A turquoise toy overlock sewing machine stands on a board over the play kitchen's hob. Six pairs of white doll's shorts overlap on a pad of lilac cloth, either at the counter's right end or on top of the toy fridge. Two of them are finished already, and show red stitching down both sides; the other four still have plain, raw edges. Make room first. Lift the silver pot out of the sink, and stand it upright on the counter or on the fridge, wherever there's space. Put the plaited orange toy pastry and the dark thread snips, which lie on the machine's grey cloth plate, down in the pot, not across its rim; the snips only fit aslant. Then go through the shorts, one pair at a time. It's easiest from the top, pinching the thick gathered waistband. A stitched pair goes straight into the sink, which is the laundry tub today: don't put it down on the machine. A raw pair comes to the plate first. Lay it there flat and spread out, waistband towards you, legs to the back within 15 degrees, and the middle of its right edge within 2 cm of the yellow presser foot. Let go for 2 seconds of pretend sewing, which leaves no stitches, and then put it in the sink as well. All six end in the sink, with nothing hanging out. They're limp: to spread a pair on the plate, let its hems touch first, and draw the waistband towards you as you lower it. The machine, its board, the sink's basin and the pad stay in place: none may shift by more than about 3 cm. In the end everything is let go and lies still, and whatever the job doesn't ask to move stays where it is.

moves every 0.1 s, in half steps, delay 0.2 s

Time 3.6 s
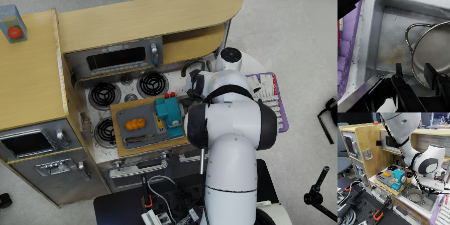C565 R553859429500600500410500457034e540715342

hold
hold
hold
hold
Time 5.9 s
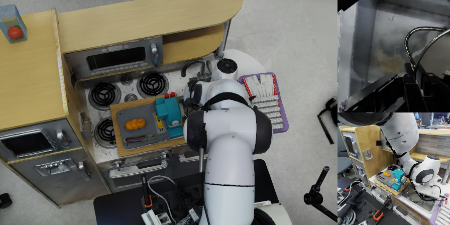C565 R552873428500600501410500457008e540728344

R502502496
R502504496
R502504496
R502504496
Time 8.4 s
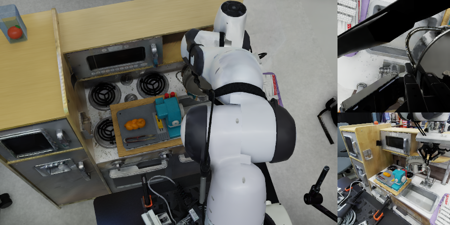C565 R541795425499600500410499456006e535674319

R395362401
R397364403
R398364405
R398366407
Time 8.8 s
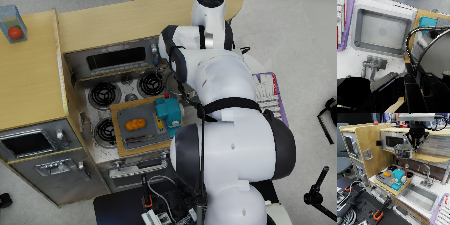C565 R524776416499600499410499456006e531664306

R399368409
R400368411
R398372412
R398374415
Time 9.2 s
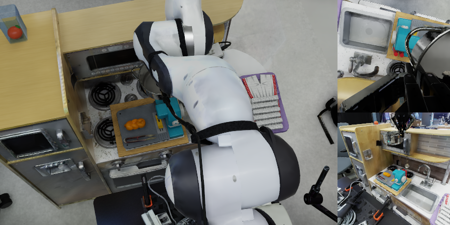C565 R507758406499600498410498456006e529657294

R390382424
R383390434
R369410449
R358426461
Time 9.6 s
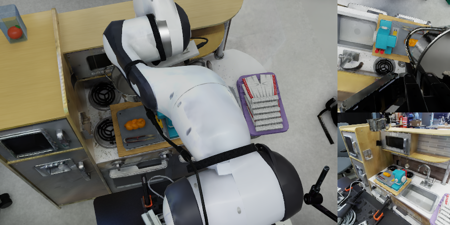C565 R489741396499600499410498456006e528654285

R349450475
R342470489
R339486501
R335496509
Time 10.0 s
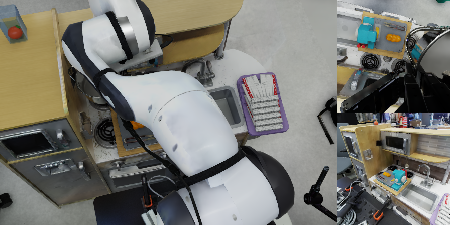C565 R466732390499600500410499456006e524655285

R333498513
R330496516
R334496515
R340496516
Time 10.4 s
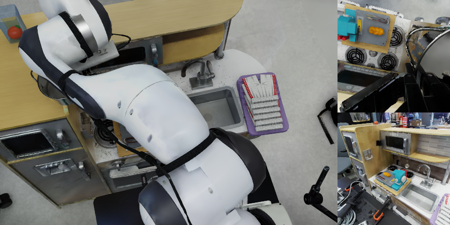C565 R441733390499600499410499456006e515661294

R370506515
R398514516
R434524516
R457526513
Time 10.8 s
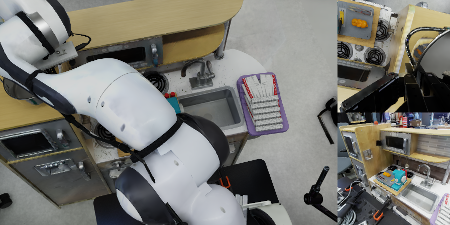C565 R421736390500600499410499456006e505669303

R473528508
R482528504
R486526501
R486526501506502501494
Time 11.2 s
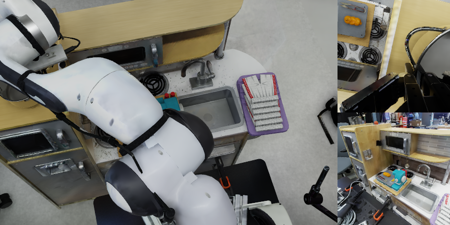C565 R417743392501600497410499456006e500674308

R489514499507502502494
R491506495506502501494
R494506492506502501526
R495504491504502499526
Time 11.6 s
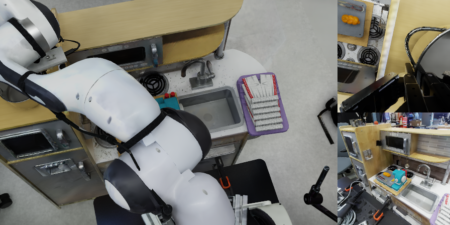C565 R415745393500600497410499457006e500675309

R495504491504500499525
R494500492506500501515
R497498492506500501507
R499494493
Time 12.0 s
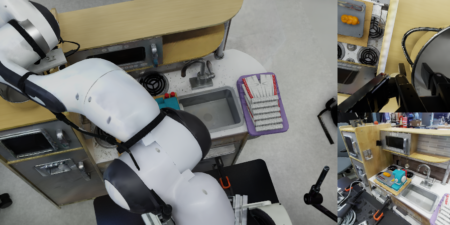C565 R415747393500600498410499457033e499675308

R507492492
R509490495
R508492497
R504496499
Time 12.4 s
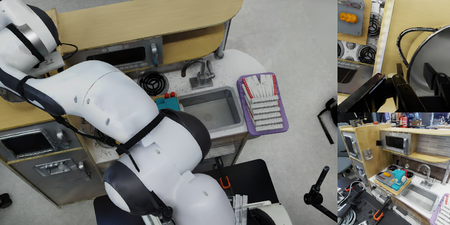C565 R414746392500600500410500457032e500674307

R504500502
R502504503
R501504504
R501502504
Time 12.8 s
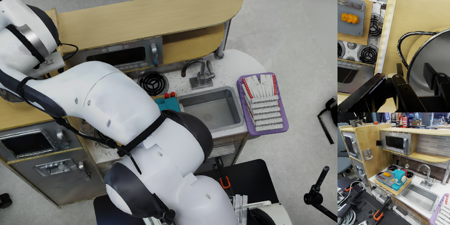C565 R415746392500600500410500457032e500673307

R498500504
hold
hold
hold
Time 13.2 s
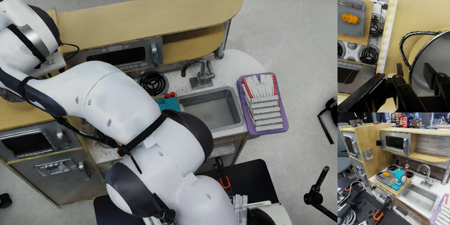C565 R415746392500600500410500457032e500673307

hold
hold
hold
hold
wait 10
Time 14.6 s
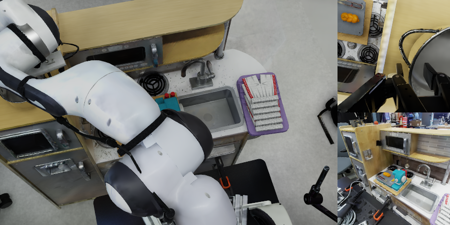C565 R415746393500600500410500457032e500674307

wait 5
R503478498
R503456498
R512418499
R520388500
R567406501500480500525
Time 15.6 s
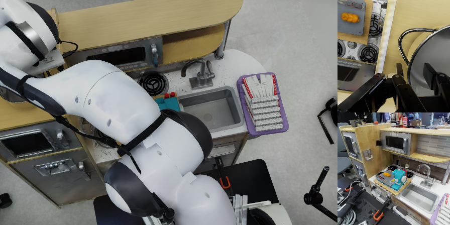C565 R415742392500600500410500457032e501673307

R611436500500464500525
R655476501499452498522
R683504494497446500513
R691526488497442500500
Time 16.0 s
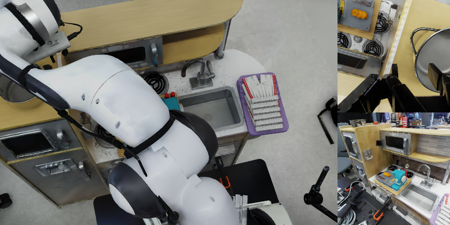C565 R425729395500600501417501445053e505670304

R689540482500440503500
R671564479501440502500
R654582476502438503500
R625610479502438503500
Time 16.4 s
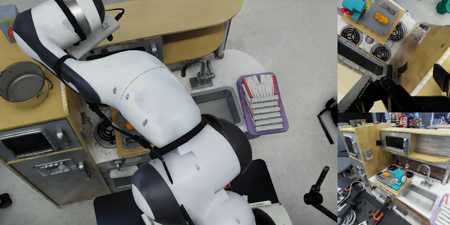C565 R451733398501600499438500422058e516662299

R602632481502436503500
R573654486502438503500
R553666489502440503500
R535674496502442503500
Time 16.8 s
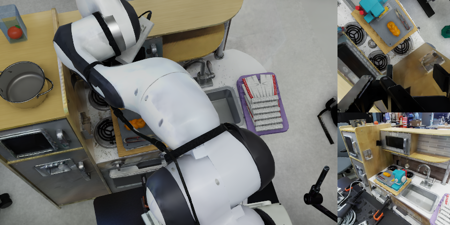C565 R467750398501600499466499406058e521659296

R524678502502442503500
R522680508504442502500
R523680513504442502500
R520674512506446501500
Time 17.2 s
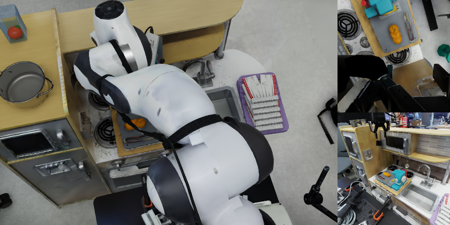C565 R470776398500600498496498400058e521663302

R517668512504450502500
R512654509504468502500
R509642505504482502500
R506634505504492502500
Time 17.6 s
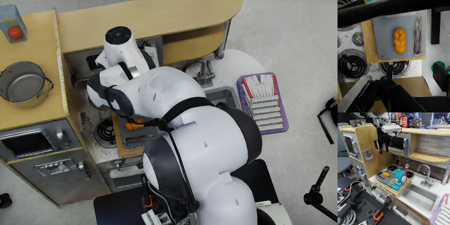C565 R472802400500600498521498402058e519671313

R506630505506496501500
R506626508
R505626509
R501604512
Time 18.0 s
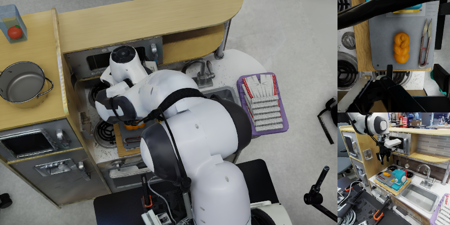C565 R472822399500600498525498403058e516680322

R497584512
R497550515
R498522514
R500504513504504499500
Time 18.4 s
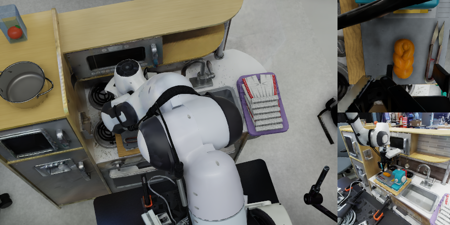C565 R473836399500600498526498403058e515688328

R500496510504504499500
R501496507
R502498503
hold
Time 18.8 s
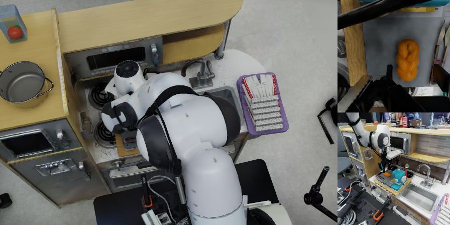C565 R472837400499600498525498403058e514690329

hold
hold
hold
hold
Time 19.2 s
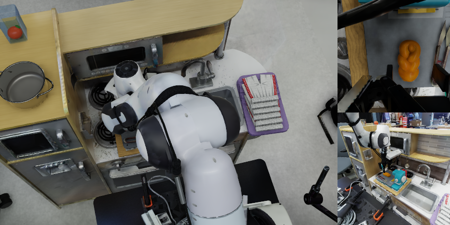C565 R472837400500600499524499403058e514690329

R502500496
R502500496
R502500496
R498516497
R493530498500498500500
R493544501
